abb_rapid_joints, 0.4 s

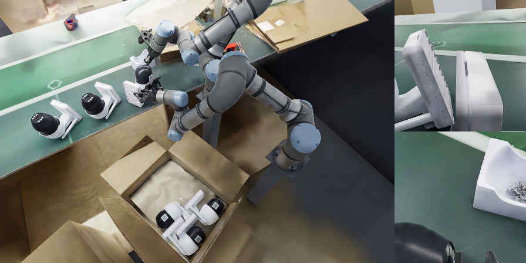R joints -116 -64 -147 -35 68 39, 208 -632 162, 18 -50 -85, -94 -34 0, 21. L joints -143 -147 -87 37 77 11, 372 -530 97, 39 -87 -29, -92 -37 -13, 25. Camera 656 313 995, -35 -40 -85, -75 66 0
T_ROB_R: MoveAbsJ [-115.5,-63.8,-147.2,-35.1,68.1,39.5], vmax, fine, tool0;
T_ROB_R: g_MoveTo 21.3;
T_ROB_L: MoveAbsJ [-143.0,-147.4,-87.0,37.1,77.4,11.4], vmax, fine, tool0;
T_ROB_L: g_MoveTo 25.2;

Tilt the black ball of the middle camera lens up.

T_ROB_R: MoveAbsJ [-111.0,-62.7,-143.5,-41.7,66.4,44.0], vmax, fine, tool0;
T_ROB_R: g_MoveTo 21.8;
T_ROB_L: g_MoveTo 0.2;
